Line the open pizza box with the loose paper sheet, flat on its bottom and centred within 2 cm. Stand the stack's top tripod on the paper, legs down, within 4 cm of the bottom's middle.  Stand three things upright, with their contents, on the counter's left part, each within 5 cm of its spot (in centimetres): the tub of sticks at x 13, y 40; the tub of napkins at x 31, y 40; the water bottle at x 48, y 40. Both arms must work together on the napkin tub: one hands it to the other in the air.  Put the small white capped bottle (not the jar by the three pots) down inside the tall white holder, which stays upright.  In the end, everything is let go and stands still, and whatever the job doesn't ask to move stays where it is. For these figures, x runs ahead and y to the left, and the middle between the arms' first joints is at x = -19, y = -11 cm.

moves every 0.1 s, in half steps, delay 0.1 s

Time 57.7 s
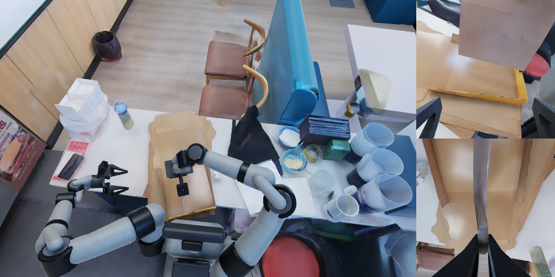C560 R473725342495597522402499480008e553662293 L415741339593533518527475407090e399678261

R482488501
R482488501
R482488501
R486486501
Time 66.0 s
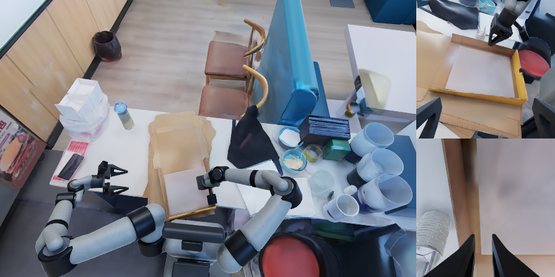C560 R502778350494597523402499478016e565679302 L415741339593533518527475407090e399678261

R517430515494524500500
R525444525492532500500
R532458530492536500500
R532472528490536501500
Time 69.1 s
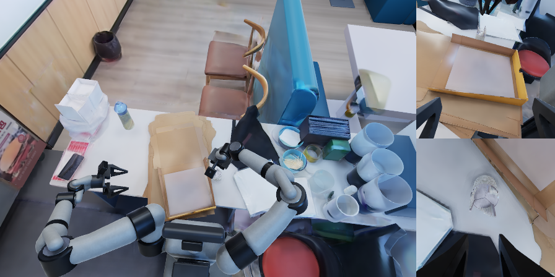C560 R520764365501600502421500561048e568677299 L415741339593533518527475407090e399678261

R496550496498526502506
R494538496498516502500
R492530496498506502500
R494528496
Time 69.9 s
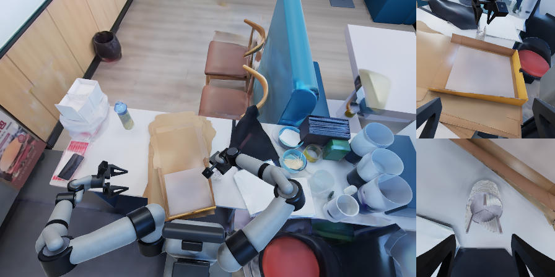C560 R519774365500600500431500573053e568680302 L415741339593533518527475407090e399678261

R498522500
R500520500502500500500
R500514500
R500510500
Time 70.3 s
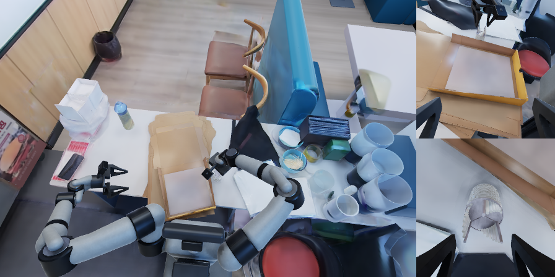C560 R519776364500600500432500573053e568681303 L415741339593533518527475407090e399678261

R498508500
R498508500
R498508500
R500506500
R500504500
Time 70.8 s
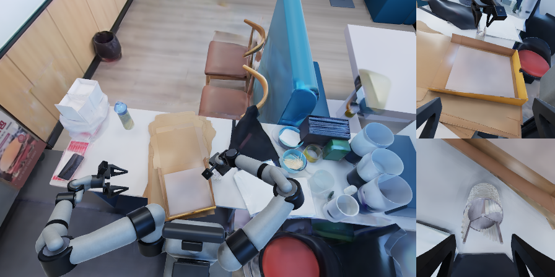C560 R519777365500600501432499573053e568681303 L415741339593533518527475407090e399678261

hold
hold
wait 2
R500500500500500500479
R500500500500500500479
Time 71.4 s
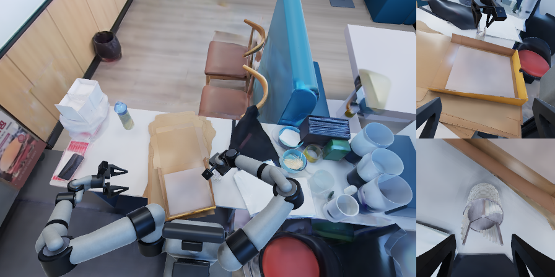C560 R519777365500600501432499573044e568681303 L415741339593533518527475407090e399678261

R500500500500500500488
R500500500500500500495
R500500500500500500495
R500502500500500500495
R500500500500500500505
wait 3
R500486500 L512500505506502500476
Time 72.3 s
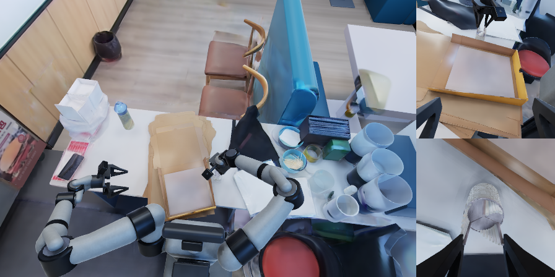C560 R519777365500600501432499573037e568681303 L415741339593533518527475407090e399678261

R500472500 L527500513512504499476
R500450500 L547500519520508497487
R498430500498500504500 L557500525526512497500
R496426506501500518500 L566500528528512496500
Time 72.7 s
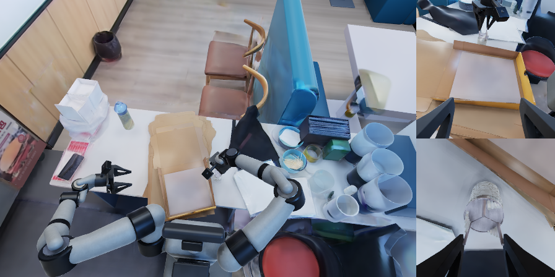C560 R519771365500600501431499572037e569680300 L421741342594530518523486404065e398679263

R501436510504502530500 L568500530528512496500
R505456512504504536500 L568500528528514494500
R501468514504504540500 L568500528530514494500
R503478514502504540500 L568500528530512494500
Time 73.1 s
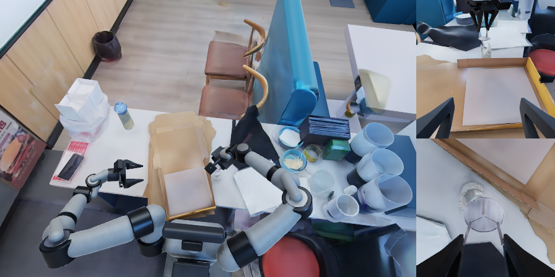C560 R518762366477597503432482571037e574680295 L433741349596524517515506401065e395683268

R503478516502504540500 L570502526528512494500
R501476516504502540500 L570502526528514494500
R501478514504502540500 L570500526530514494500
R503478514504504540500 L566502528530512494500
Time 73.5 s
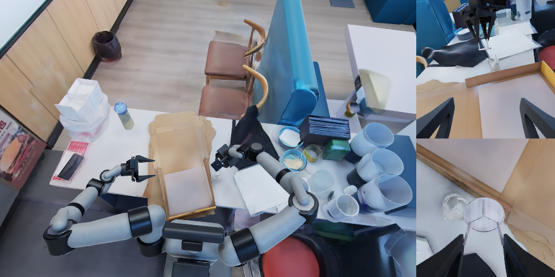C560 R517758368452588505439463570037e579685293 L447741354597518513508526404065e392687277

R505478516502504540500 L562502531530512496500
R505476516502504540500 L562502529530512496500
R503476516504504540500 L566502528530512494500
R503478516504502540500 L566502528530512494500
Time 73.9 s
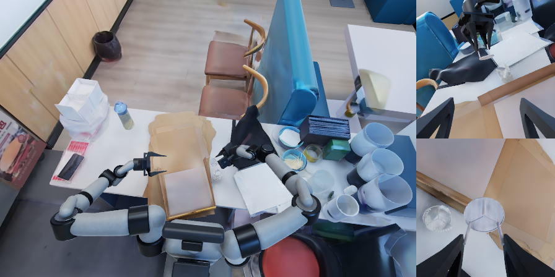C560 R517755370430571507452446570037e582690294 L459741360599514509502546411065e391694288

R503478516504502540500 L566502528530514494500
R505478516504502540500 L564502529530514494500
R505478514502502538500 L564502529530512494500
R505476518502504538500 L566502526530512494500
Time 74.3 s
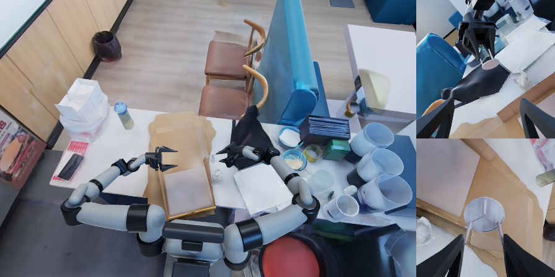C560 R517752373414550508468434568037e585698296 L471741366599511504496565424065e392700300

R501476518504502540500 L566500526530512494500
R499476516504502540500 L566500526528512494500
R499478516504502540500 L566504528526512495500
R501476514504502538500 L560504527524510495500
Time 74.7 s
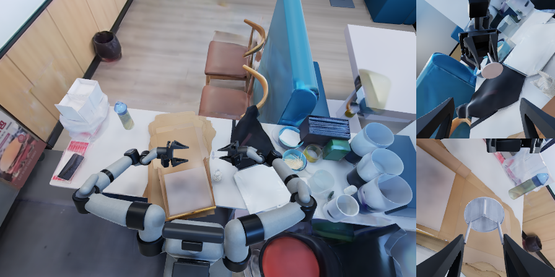C560 R517748375404526510487426566037e585705300 L484740372600508497492580440065e395708310

R501478514504500532500 L551506523520508495500
R501482512501500526500 L541506518516506497500
R503486510501502516500 L525504513508504498500
R502488508503502512500 L519504511506502498500
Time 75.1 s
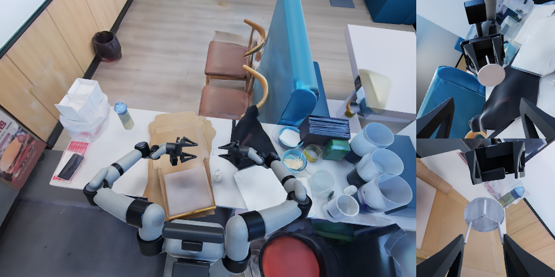C560 R516746376401509510500425566037e585712303 L492741375600506493491586450065e399714318

R505482510505502514500 L519504513508502498500
R505484510503500514500 L521502509508502498500
R502488508501500512500 L518502507506502498500
R502488508502502508500 L513504509504502500500
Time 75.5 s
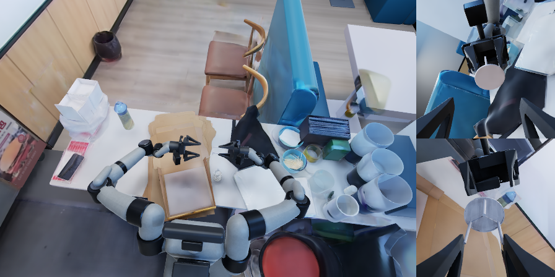C560 R517745378401501511507424565037e585715304 L495741376599506491491589455065e400716320

R502488506502500508500 L513504511504502500500
R504486506502500508500 L512504507506502498500
R502490506502500508500 L514504503
R504492504502500506500e506518498 L510504503502500498500
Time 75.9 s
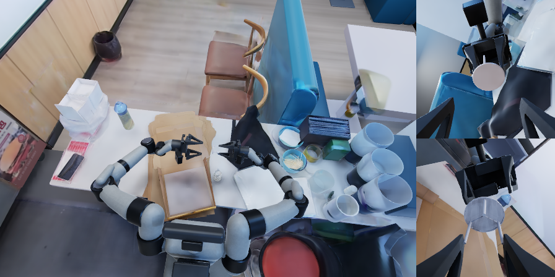C560 R517744378401496511510424565037e585717305 L497741378599506490491590458065e402718322

R504490506e506514496 L504504506
R502496500 L502504504
R506498504 L500504504
R506496504
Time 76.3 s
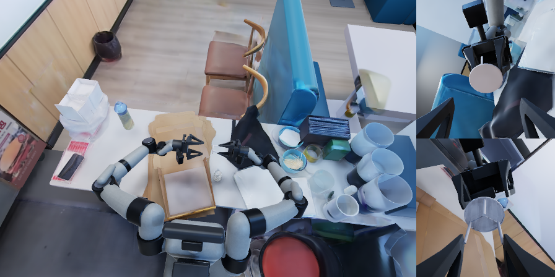C560 R516743378401494510511424564037e585719305 L498741378599505490491591459065e402718323

R504496504
R504496502
R502496502
hold
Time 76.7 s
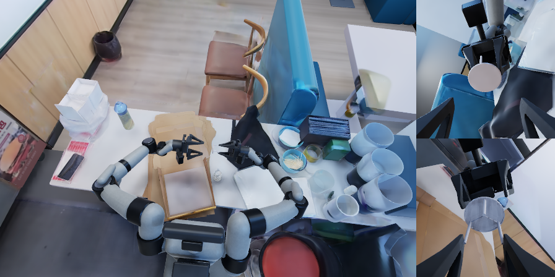C560 R517743378401494510511424564037e585719304 L498741378599505490491591459065e402719323

hold
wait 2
L522498499
L540496496
L547492489
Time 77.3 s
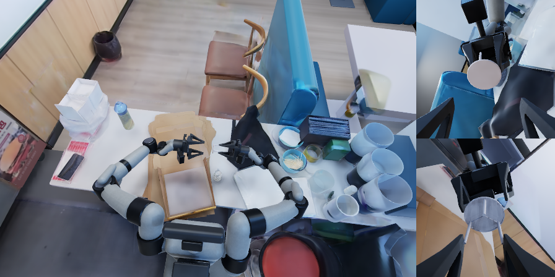C560 R517743379401494510511424564037e585719304 L501741379600506492492591459065e403719324

L529492488
L522496493
L522496493
L526496491
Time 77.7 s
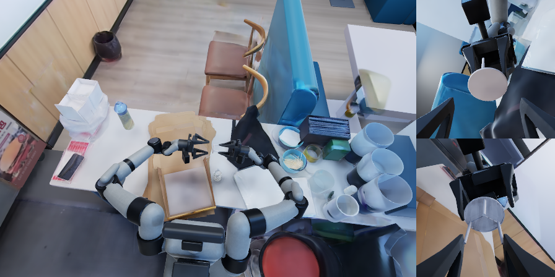C560 R517743379401494510511424564037e585719304 L506741379600505492492591459065e405720325

L524496491
L522498491
L520498491
L520498491
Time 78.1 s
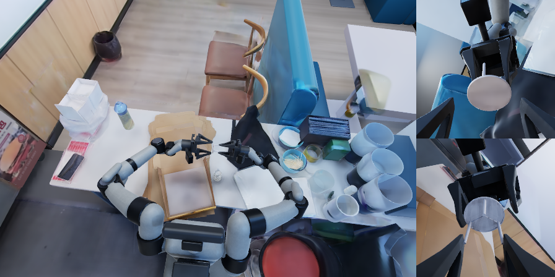C560 R517743379401494510511424564037e585719304 L509741379600505492492591459065e406721326

L518496491
L512496491
L506496492
L504498494
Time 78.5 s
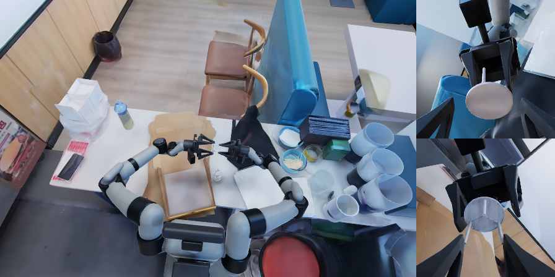C560 R517743379401494510511424564037e585719304 L511741378600505492492591459065e406722327

L504498494
L504498494
L504498494
L504498494
L502498496
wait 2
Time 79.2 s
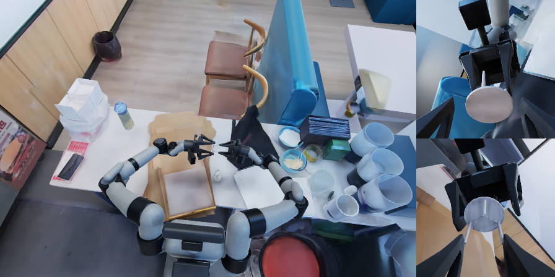C560 R517743379401494510511424564037e585719304 L511741378599505491492591459065e407722327

hold
L500500500500502500474
L500500500500500500474
L500500500500500500486
hold
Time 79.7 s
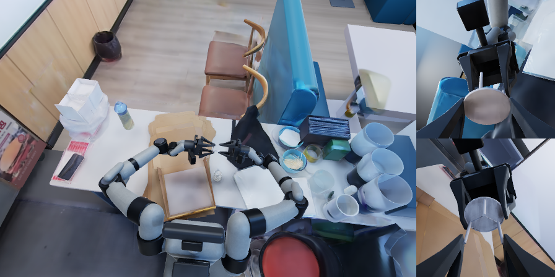C560 R517743379401494511512424564037e585719304 L512741377599505490491591459042e407722327

hold
hold
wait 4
R500500498500500500515
R500500500500500500515
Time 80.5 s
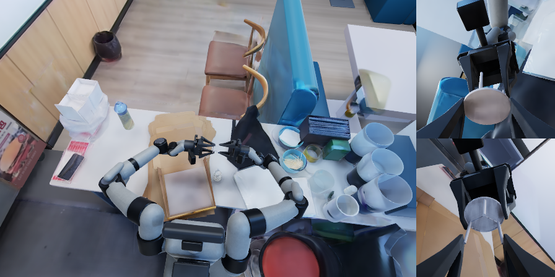C560 R517743379401494511512424564041e585719304 L512741377599505490491591459042e407722327

R500500500500500500510
hold
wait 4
R514502499 L486498503
R528502496 L472498504
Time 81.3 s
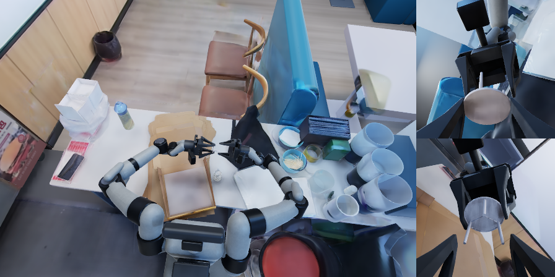C560 R517743379401494510511424564050e585719304 L512741377599505490491591459042e406721326

R554504495498504498500 L460508496501500512500
R570508494496506496500 L451520489501498522500
R578514492491512488500 L459522476504500532500
R574522490485514483500 L470526470504500536500
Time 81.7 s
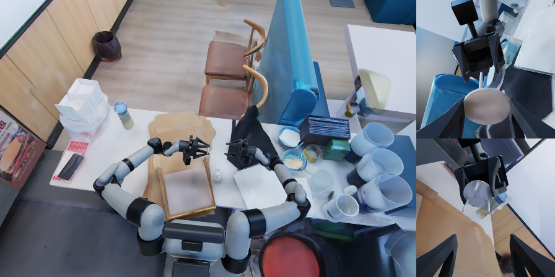C560 R529744378401498514511425566050e588716300 L503744375598517490480590460042e403715322

R576522490483518479500e525466447 L476524471506500538500
R572510494483520477500e521460445 L475524473506500536500
R574516492481522475500 L475526473504500538500
R573524488479522473500 L474528471504498538500
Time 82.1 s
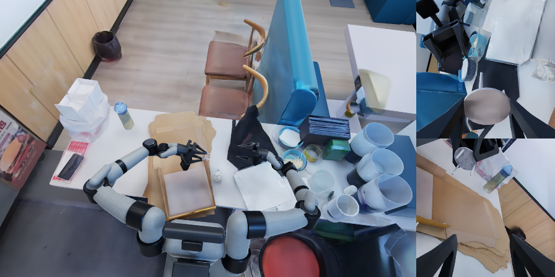C560 R543748377405516527510434574050e591709291 L499749369590542490458583463042e399706316

R569520488481520473500 L476522471504498538500
R569516488481520473500 L477522473506500538500
R569518488481520473500 L475524473506500538500
R567520488481520473500 L474524471504500536500
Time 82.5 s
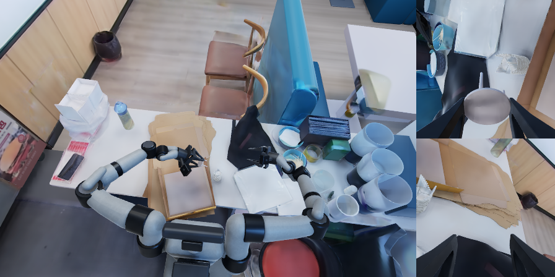C560 R557753375415537537511443582050e592701282 L495754363577564492438570465042e398698311

R567518488479520473500 L474526471504500538500
R565518486479520475500 L475526475506500538500
R565516488481520475500 L475524473506500538500
R565518488479520473500 L475524473504500538500
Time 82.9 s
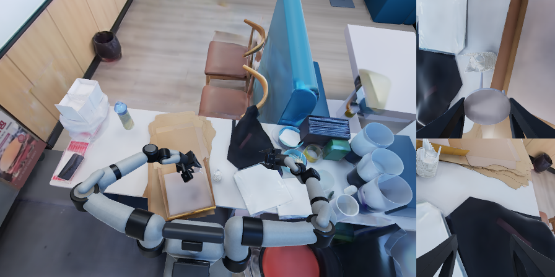C560 R571757373429557542515454587050e591695276 L490759357558581494422553466042e398693307

R563518487479520473500 L474524471504500538500
R563516489481520475500 L474524471506500536500
R565518486479520475500 L474524471506500536500
R565520486479520475500 L474524471504500538500
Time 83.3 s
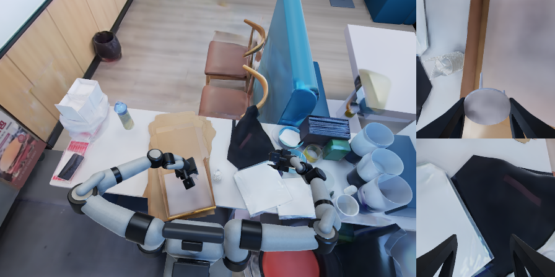C560 R584761371448574542522464591050e590691272 L485765351536593496411532467042e399690305

R567518488479520473500 L474528471504502538500
R567518488479520473500 L478532467504502538500
R567518488479520475500 L480544469504502534500
R565520488479520477500 L482552473504502530500
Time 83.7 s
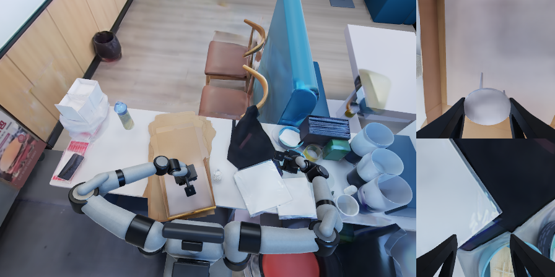C560 R599764369469588536531473591050e589690271 L479772346511599499406510467042e401688305

R562520491481518479500 L489554483501502518500e523498525
R550516493485514481500 L497546490500502508500e521500523
R540514494487510485500 L500536504
R520508497492504492500 L500520506
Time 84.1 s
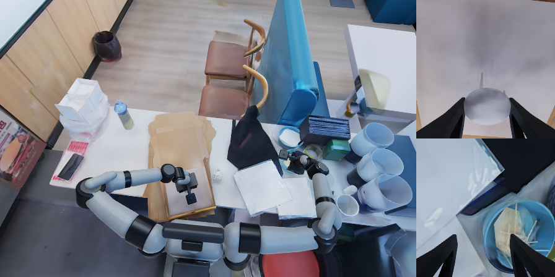C560 R610768367485595528538479590050e589689273 L477781343502600499405501468042e404689309

R518506497494504494500 L500520502
R520506497494506492500 L498524502
R522506499494506492500 L498526500
R518504499494502494500 L500522500e513500511
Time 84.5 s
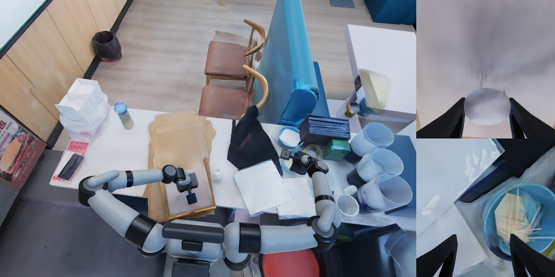C560 R613769367490596525541481589050e589690275 L478785343502600499405502469042e405690311

R514506497496502494500 L500516502e513496511
R512506497496504494500 L498512502
R512504501496502496500 L500510502
R510504501498502496500 L500512506
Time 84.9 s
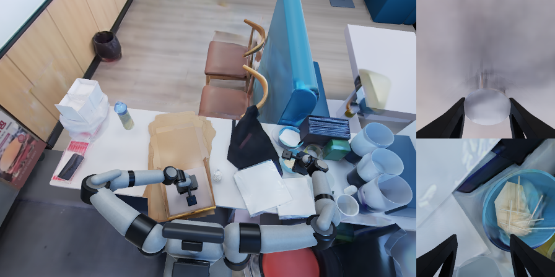C560 R616770366493597523542482589050e589690276 L478788342502600499405501469042e406690312

R510504499496502496500 L498512504
R506502500 L498510502
L498506500
L498504502
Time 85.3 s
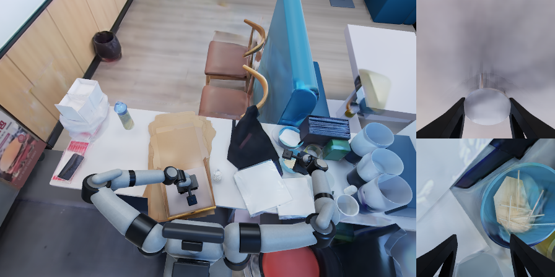C560 R617770366495598521543483589050e589690277 L478788343502600499405502469042e406690313

L498504502
L498504502
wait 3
R500518504500500498469 L500500500500500502519
R498536506500500496469 L500500500500500502519
R496550508500500494482 L500472500500500502512
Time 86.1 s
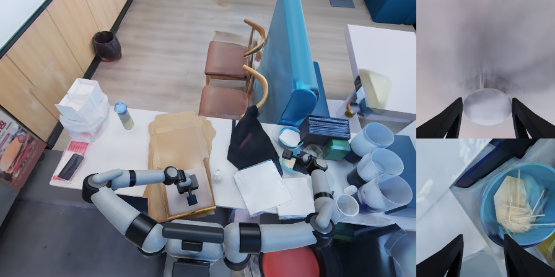C560 R618772367496598521543483589019e589691278 L478789343502600500405501468059e406690312

R496554506 L498442500
R498548506498500498500 L500430498
R502540506 L504436502
R502532506 L500452496
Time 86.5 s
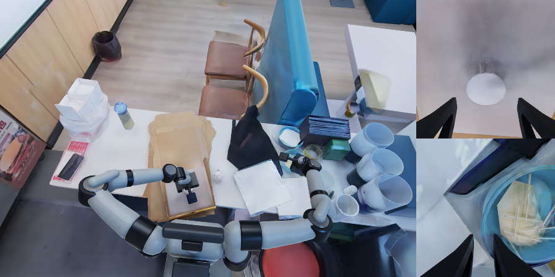C560 R617781368498598519542484589019e589694282 L477779343500600499405500467060e406687309

R500518504 L502470494
R500514506 L502472496e507478484
R502514506 L502474494e507476484
R500516506 L502470500
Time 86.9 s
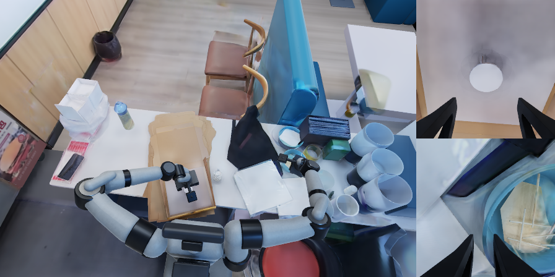C560 R618785367498598518543484589019e589696283 L477773343500600500405500468060e405684306

R500512508 L502478500
R500508508 L502480498
R498508508 L502482496
R498506508 L502480498
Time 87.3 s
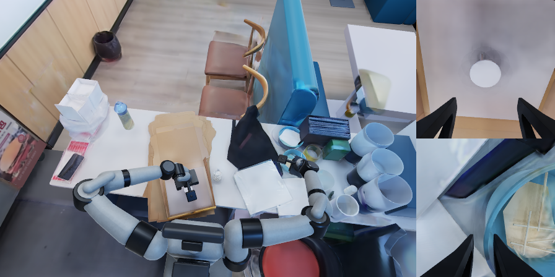C560 R618787367499598518543485589019e589697284 L477771343501600499405500468060e406682304

R498506508 L502480498
R498506508 L502482498
R500502508 L502488496e507486490
R498500508 L500492496e508488492
